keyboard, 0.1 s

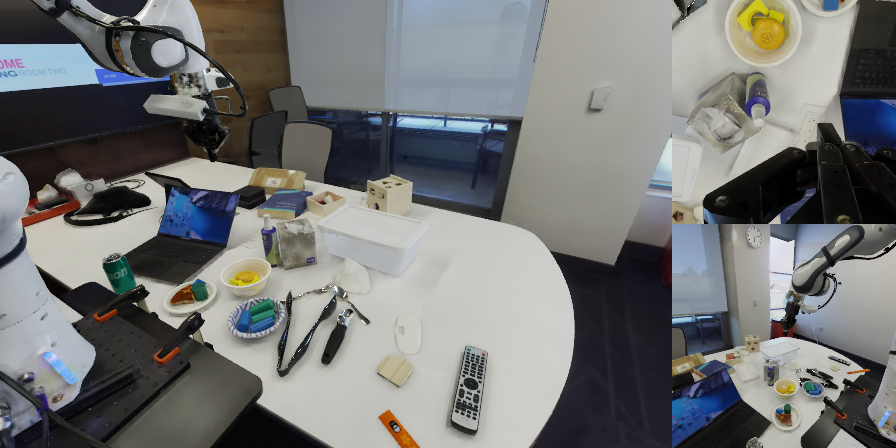R -328 224 834, -4 97 22, -95 -11 28, 0. Camera 642, -2 46 89, 100 4 0

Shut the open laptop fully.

> a10 f11 w25 i1
